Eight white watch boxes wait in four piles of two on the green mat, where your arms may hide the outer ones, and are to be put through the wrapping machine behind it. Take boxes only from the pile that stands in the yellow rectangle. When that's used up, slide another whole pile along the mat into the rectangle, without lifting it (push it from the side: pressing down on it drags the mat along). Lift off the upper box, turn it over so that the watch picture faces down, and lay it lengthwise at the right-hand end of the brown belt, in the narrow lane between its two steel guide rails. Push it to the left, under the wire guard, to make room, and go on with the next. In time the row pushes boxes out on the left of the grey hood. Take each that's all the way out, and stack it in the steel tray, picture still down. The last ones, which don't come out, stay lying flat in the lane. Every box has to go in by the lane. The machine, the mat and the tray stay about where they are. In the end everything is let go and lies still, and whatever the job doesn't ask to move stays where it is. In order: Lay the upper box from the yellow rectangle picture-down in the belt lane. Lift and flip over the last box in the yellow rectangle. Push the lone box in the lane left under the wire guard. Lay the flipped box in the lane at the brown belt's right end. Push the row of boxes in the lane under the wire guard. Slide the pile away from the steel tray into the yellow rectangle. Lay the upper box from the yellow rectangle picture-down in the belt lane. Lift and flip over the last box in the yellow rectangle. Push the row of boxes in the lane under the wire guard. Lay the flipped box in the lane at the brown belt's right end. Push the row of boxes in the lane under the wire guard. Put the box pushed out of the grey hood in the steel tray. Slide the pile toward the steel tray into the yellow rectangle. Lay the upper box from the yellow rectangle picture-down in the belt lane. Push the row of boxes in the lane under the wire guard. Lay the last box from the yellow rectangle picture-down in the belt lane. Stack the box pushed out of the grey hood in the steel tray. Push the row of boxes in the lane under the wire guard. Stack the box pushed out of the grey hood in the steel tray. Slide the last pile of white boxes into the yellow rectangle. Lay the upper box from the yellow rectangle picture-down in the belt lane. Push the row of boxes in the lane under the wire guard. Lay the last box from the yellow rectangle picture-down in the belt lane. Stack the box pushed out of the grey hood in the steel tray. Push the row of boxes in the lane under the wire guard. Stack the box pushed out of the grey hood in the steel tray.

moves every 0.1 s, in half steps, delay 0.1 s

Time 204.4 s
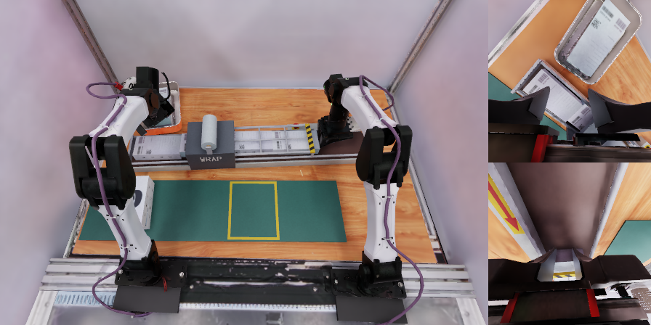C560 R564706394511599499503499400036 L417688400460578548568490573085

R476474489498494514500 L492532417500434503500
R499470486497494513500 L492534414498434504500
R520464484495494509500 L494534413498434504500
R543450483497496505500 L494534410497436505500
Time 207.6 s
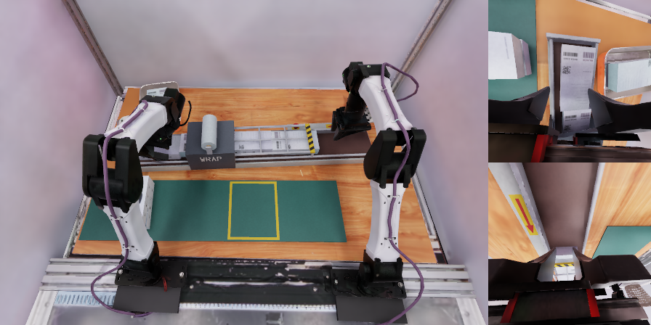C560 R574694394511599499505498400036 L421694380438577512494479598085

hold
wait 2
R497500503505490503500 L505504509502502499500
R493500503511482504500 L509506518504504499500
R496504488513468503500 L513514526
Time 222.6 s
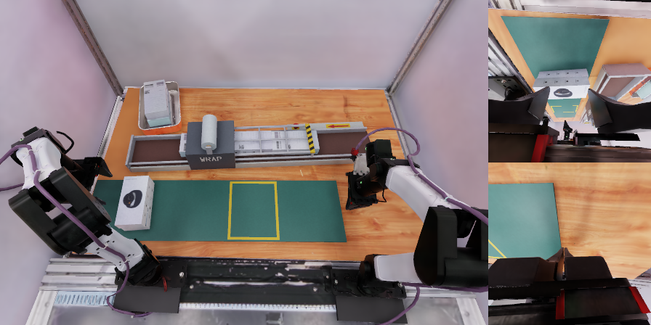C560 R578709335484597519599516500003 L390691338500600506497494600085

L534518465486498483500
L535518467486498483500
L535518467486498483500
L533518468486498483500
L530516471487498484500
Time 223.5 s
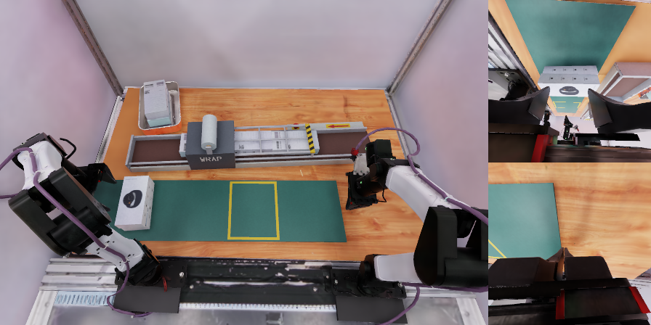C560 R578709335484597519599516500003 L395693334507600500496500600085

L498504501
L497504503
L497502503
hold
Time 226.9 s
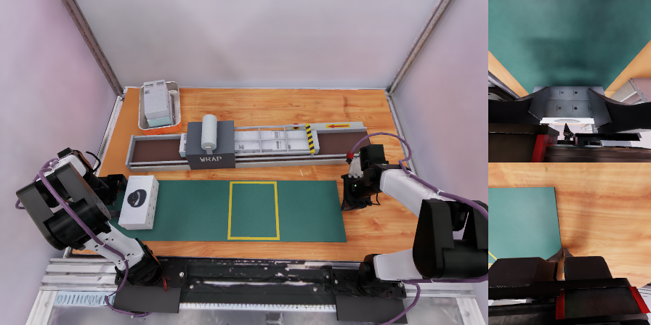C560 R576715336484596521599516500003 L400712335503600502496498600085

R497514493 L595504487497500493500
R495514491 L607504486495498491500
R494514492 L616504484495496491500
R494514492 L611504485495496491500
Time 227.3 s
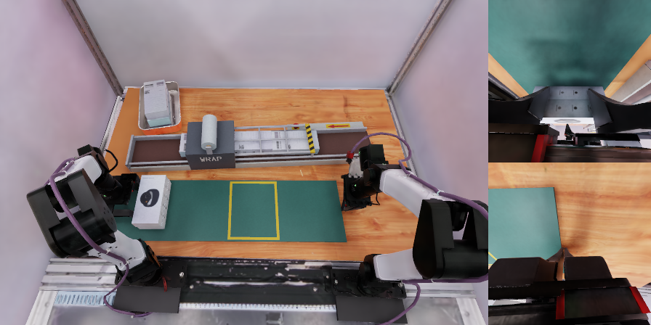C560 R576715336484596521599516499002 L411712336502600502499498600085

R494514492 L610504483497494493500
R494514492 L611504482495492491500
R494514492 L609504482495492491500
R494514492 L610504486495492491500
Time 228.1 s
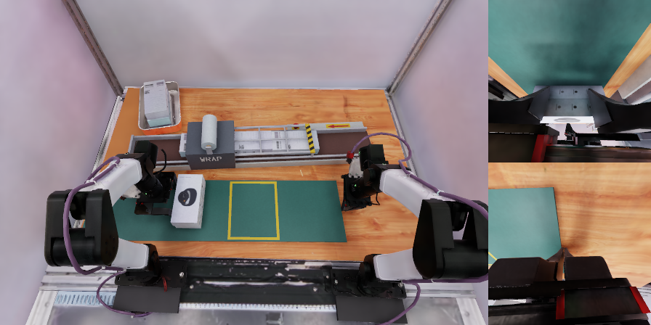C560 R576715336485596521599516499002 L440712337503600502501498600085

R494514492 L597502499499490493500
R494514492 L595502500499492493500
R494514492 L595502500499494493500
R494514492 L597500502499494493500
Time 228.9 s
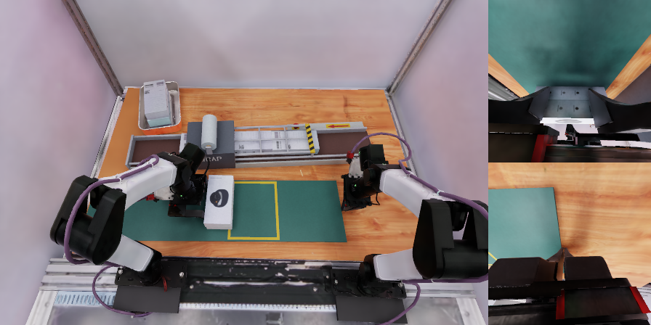C560 R576715336485596521599516499002 L464712336503600501502499600085

R494514492 L515500477496508495500
R494514492 L500500472495508497500
R497508487494498499500 L480496472493506495500
R498504481493498501500 L461494470492504496500
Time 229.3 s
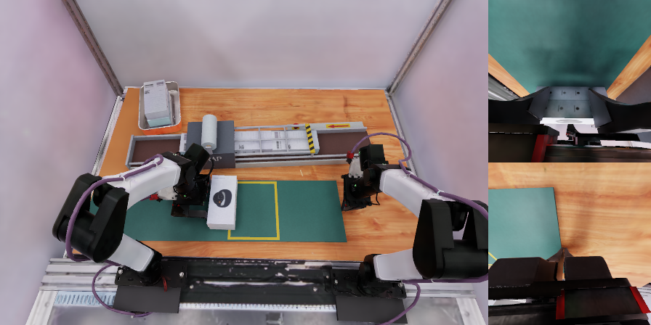C560 R576715336485596521599516499002 L466712335503600501503499600085

R505490481493498501500 L448482465489500496500
R511476478490498500500 L440474458486498501500
R514464486494498499500 L454456455486502501500
R517454505503500500500 L465438456487506503500
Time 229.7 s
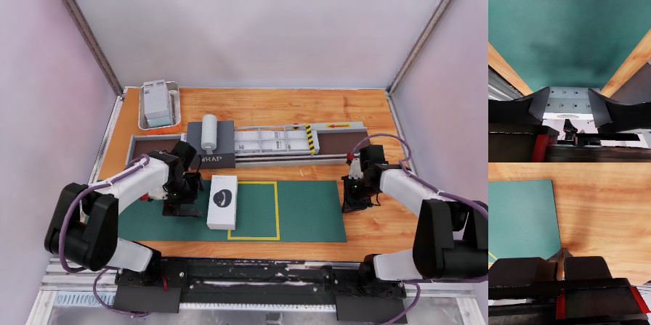C560 R577714334485597518599516499002 L459709335505600500499500600085

R513460513507500499500 L479426474496514501500
R508472509 L488420492503520500500
R503484503 L493448488501518502500
R501488502 L494464489505528503500
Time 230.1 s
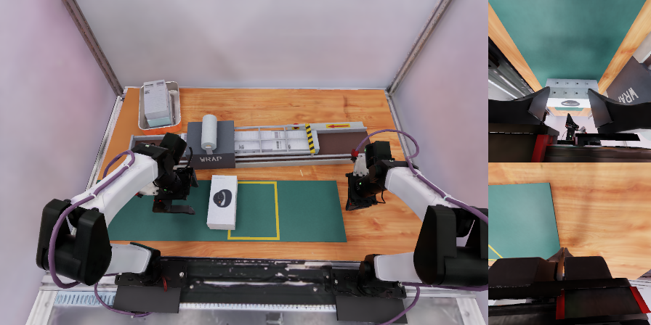C560 R579710335485597519599515498002 L456698335506600501501499600085

R502488506 L495474491509538505500
R502488506 L499474498518548506500
R502488506 L501470504523556507500
R501492504 L501478507526558510500
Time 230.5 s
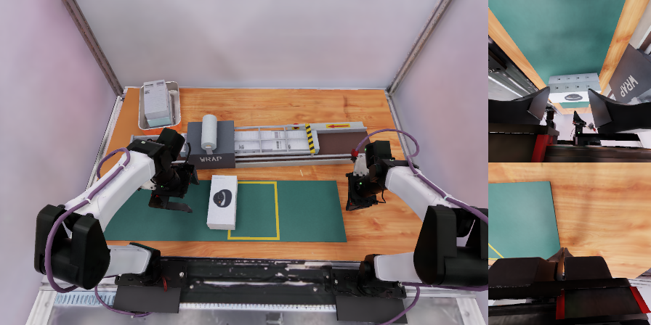C560 R579710335485597519599515499002 L456694334506600504515495599085

R501496502 L503482510529562510500
L506486513532562510500
L505488516533564509500
L505492516532564510500
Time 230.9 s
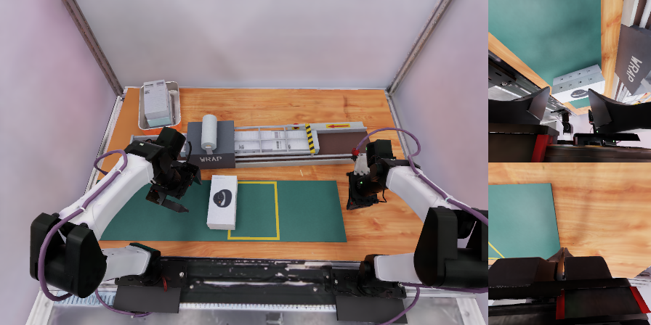C560 R579709335485597520599515499002 L457692335506599512539486591085

L504496515532562510500
L503502510530562512460
L503504510530562512460
L503506507530562512460
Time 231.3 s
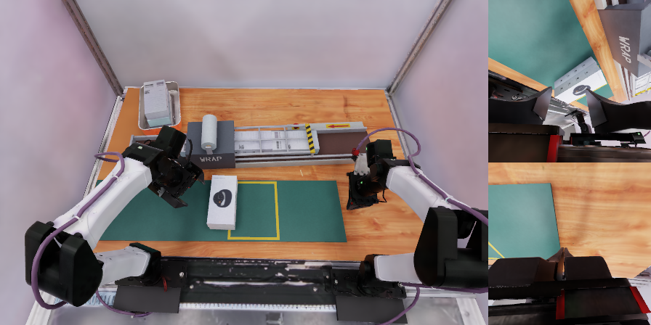C560 R579709335485597520599515499002 L458690337509597523561476575061

L505506509530564512460
L506506508530564512463
L508502509530564512479
L509502508529564510500
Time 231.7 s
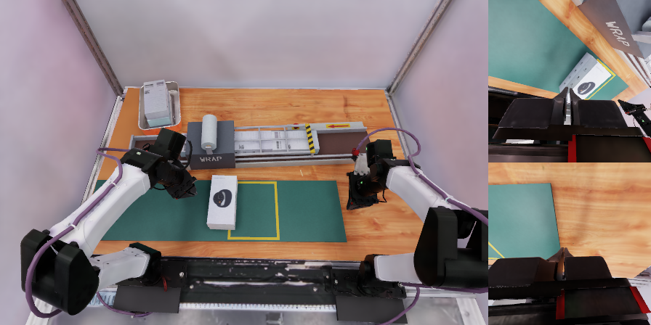C560 R579709335485597520599515499002 L458690338513594531579471554004

L509504505529564510500
L511506501528564509500
L512508498526564510500
L512506498525562508500
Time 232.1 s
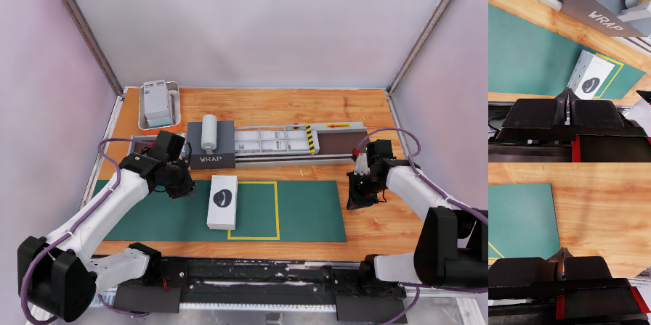C560 R579709335485597520599515499002 L458690338517591537591471529003

L512508498523560507500
L510508497519550505500
L509506498518542503500
L508504501514530502500
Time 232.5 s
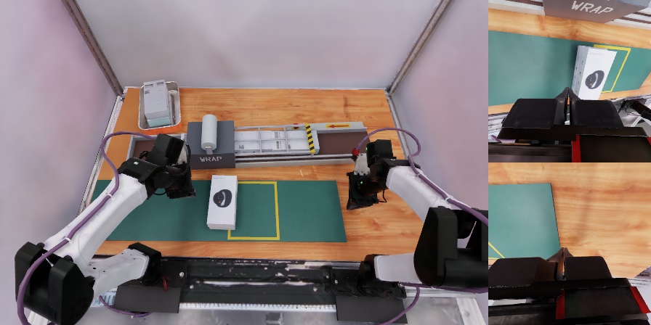C560 R579709335485597520599515499002 L459690337523589538596473505003

L510504502513520500500
L508504504510514500500
L508506504507510499500
L508506504507510499500
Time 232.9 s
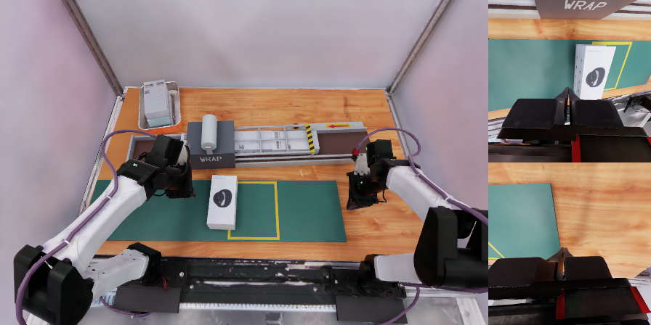C560 R579709335485597520599515499002 L459690337525589539597474498003

L508504504506508498500
L508504504506508498500
L507500502506506498500
L505500503
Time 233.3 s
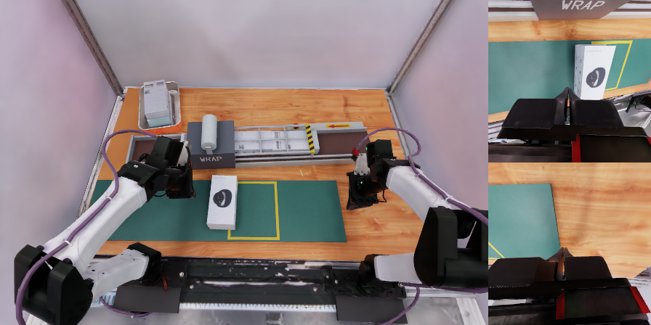C560 R579709335485597520599515499002 L459691337526588540596474495003

L503500500
hold
hold
hold
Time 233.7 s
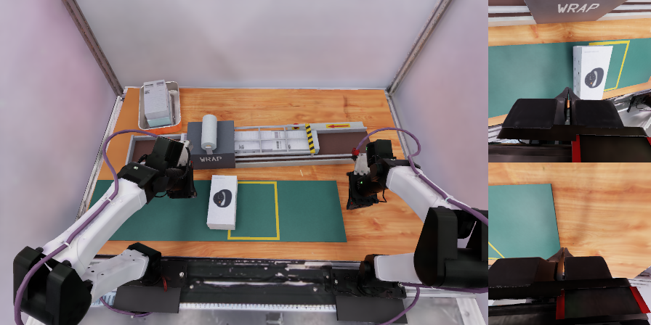C560 R579709335485597520599515499002 L460691338528587541596473492003

hold
R499518496497500500500 L510496512500496500500
R497534493 L520492528
R498542491 L523506522497498500500
R497550484492500499500 L522518518496498501500
R496546483492500499500 L518520522503498500500
R497540487493500501500 L516526526506498498500
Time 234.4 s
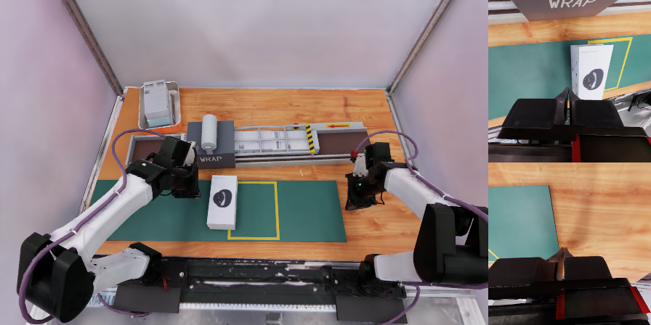C560 R579712336485597521599515499002 L463693338528588538596474490003

R497536484494500499500 L508548522504496499500
R499534486493500501500 L501564517504494499500
R497528487494500499500 L499570511503494500500
R498526491 L499566508503492500500
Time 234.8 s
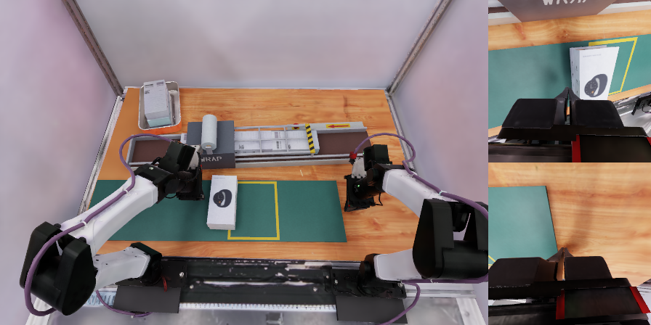C560 R579715336485597521599515500002 L464701339529588538596473489003

R498524488 L502552512501490502500
R500524487 L502544512501488502500
R497520490 L512522521506488501500
R491516492496502501500 L520508528507488499500
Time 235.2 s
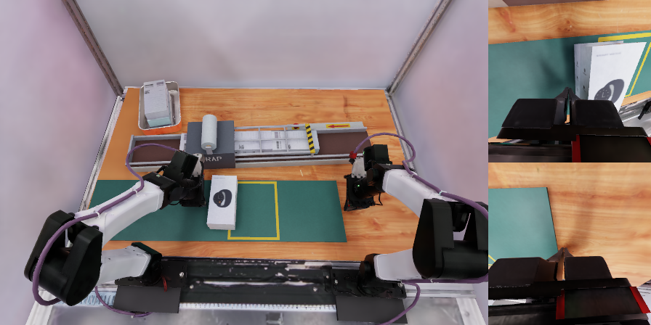C560 R579715336485596522599516500002 L465709338529588537596473490003

R484514493494500499500 L527496527507490499500
R478514492 L526494523504490502500
R480514488494498499500 L525492518504488502500
R486514486493500498500 L526488520504488502500
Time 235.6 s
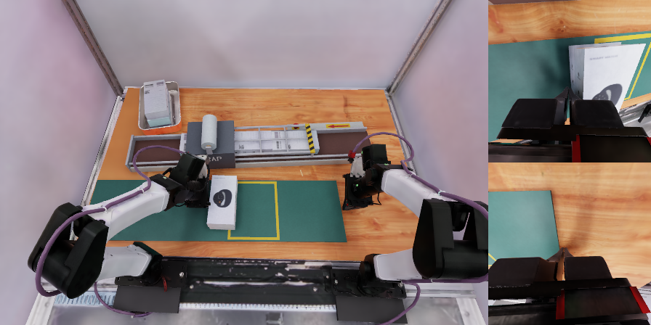C560 R577714337484596522599516500002 L468711338528588538596474490003

R496514485493502498500 L532484520504486499500
R497514487493502498500 L541482519503486497500
R497514487493502498500 L553480519505486496500
R496514485493502498500 L561480518505484496500
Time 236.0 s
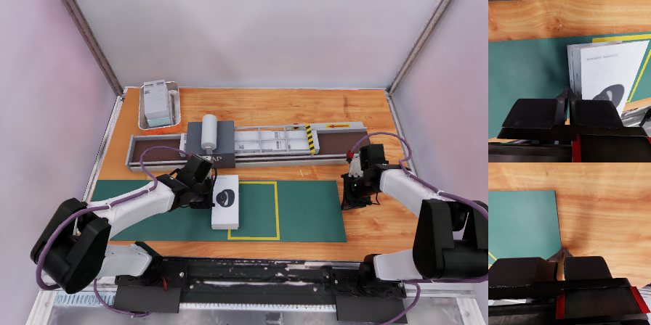C560 R576714337484596522599516500002 L471712337525589539597477491003

R497514487494500499500 L570478520505484493500
R497514487 L578478524505484493500
R496514485 L586478523505484493500
R496514485 L594478524507486492500
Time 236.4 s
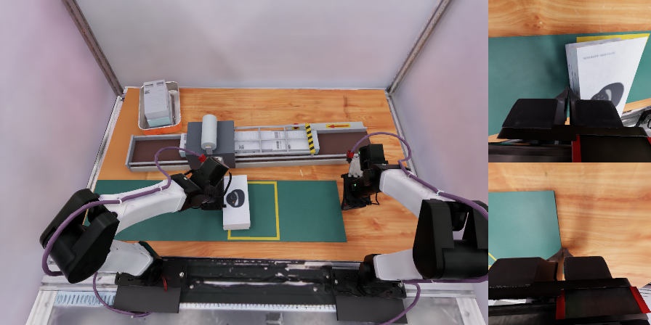C560 R576714337485596522599516499002 L480711337523589539597478493002

R496514485 L588480524507488492500
R496514485494500499500 L580482523507488492500
R496514485494500499500 L556482519505492493500
R497514487 L541484513505496493500
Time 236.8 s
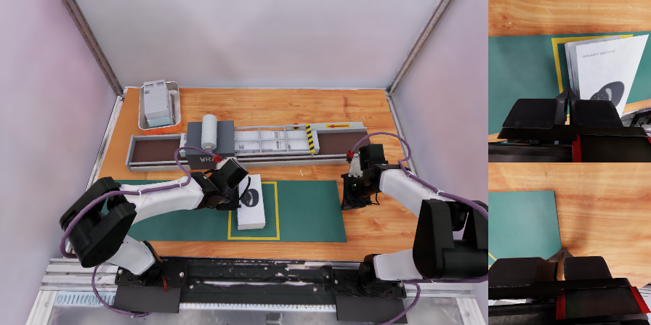C560 R576714337485596522599516499002 L490711337522589540597479493002

R496514485 L518484509502500493500
R496514485 L502486506501502494500
R498508478492498499500 L481484502
R500502472487498500500 L460482501
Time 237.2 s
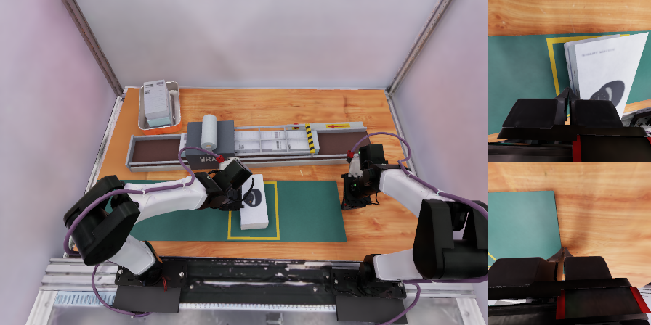C560 R576714337485596522599515499002 L491711336523589539597479492002

R503480469486496501500 L448466499497500497500
R507460464484496503500 L442456501
R507434477492500509500 L454438501
R504410502504502515500 L465426498497498505500
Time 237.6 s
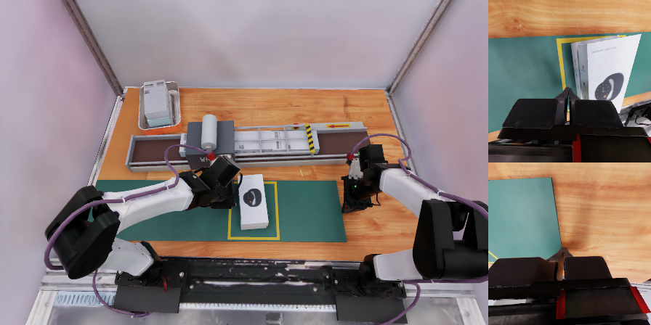C560 R576713334485597517599516498002 L486706336527588540596474492002

R502400522516508526540 L494416505499492496500
R497402528518512535540 L519404518506486485500
R493410526518514542540 L547416516509482472540
R489414524518516545540 L563430511509478467540
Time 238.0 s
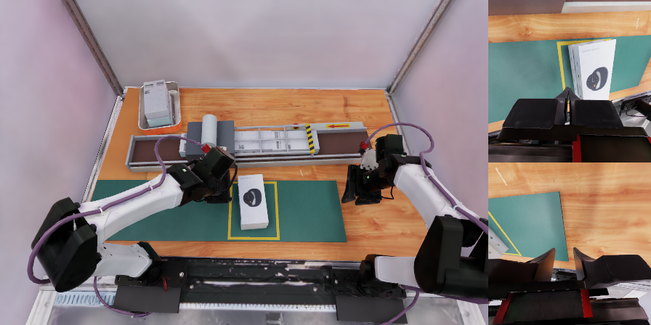C560 R578701338476594526596526493043 L486695337530586542595471492008

R485432517516510536540 L555450507506480472540
R485430520518512535526 L555458507507482474540
R488430520518512535505 L546462509507484477540
R492432522516514533500 L540466509508486481526
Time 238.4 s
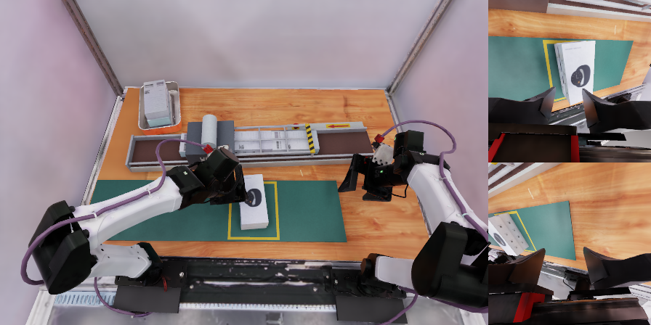C560 R578693341464587534590542488085 L493691335537582543592461497070

R495434522517514530500 L528470513507488487506
R492440519514512527500 L514476517507488489500
R494444515514510524500 L506478521507488492500
R497448515514510520500 L504480520506488495500
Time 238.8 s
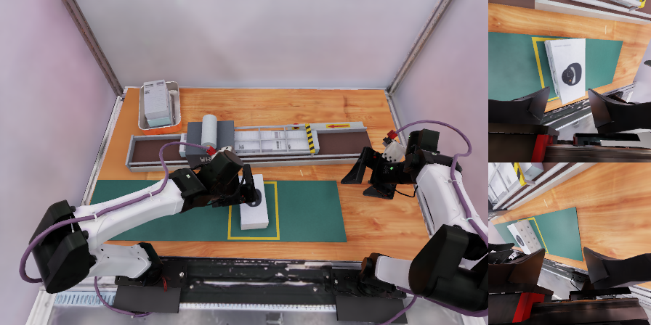C560 R578687343457580542583553483085 L497690334541580544590456498085

R497452513514508517500 L502482519506490495500
R497454513513506516500 L501482517506490498500
R501454514513506513500 L501482517506492498500
R504456515514506512500 L501484514506494498500
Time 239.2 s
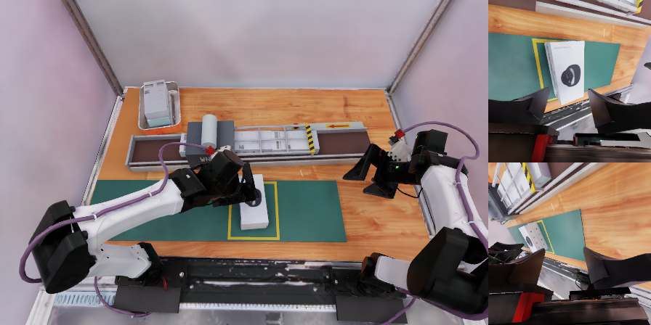C560 R578684344454576546578559481085 L497689335540579546589455499085

R504458515513506510500 L503486510
R502464512511504507500 L503488507
R500468510509502505500 L504490505
R500470510510500502500 L504496502
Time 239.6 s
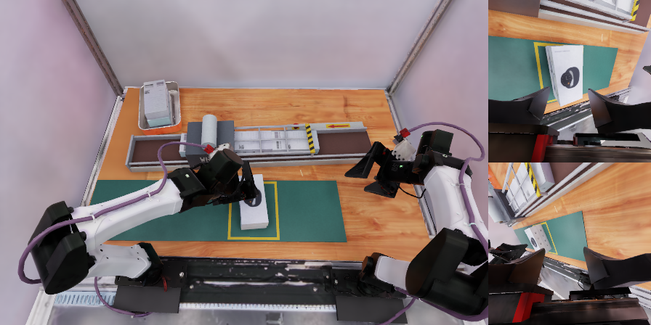C560 R578682345453574548575562479085 L497688336540578549589454501085

R500472510510500502500
R501472507510498502500
R501474507510498502500
R501476507510498502500
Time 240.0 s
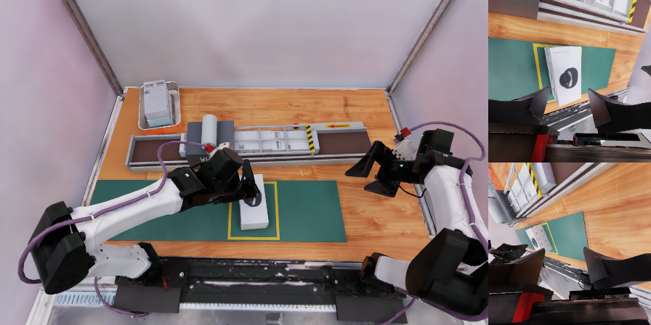C560 R578681346453573549575563479085 L497687337540577549589454500085

R498486501
R499494498
hold
hold
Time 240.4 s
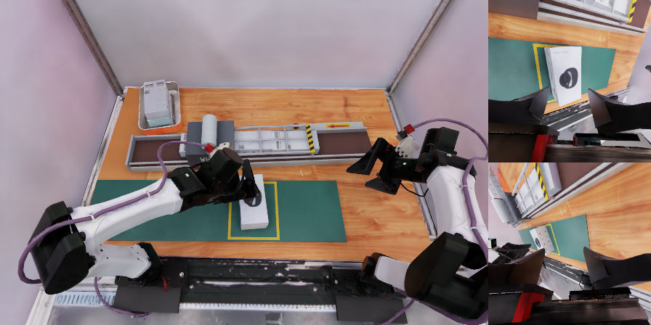C560 R578678346452570552574565482085 L497687337540577549589454500085

hold
hold
hold
hold
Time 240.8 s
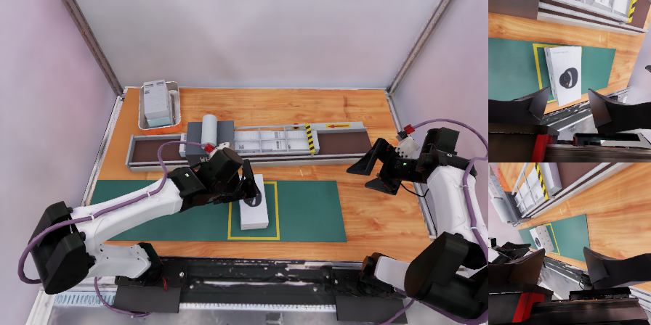C560 R578678346451570552574565482085 L497687337540577549589454500085

hold
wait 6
L495514507499490506500
L493524513499478511500
L500540513498480517500
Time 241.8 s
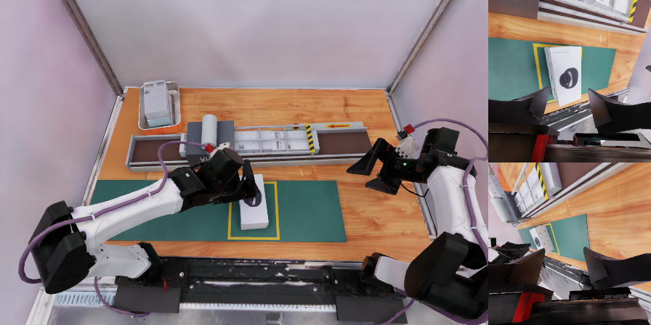C560 R578678346451570552574564483085 L497688337539578549589455501085

L509546511499484521500
L508528509501490514500
L503510510503492507500
L496492511504492502500
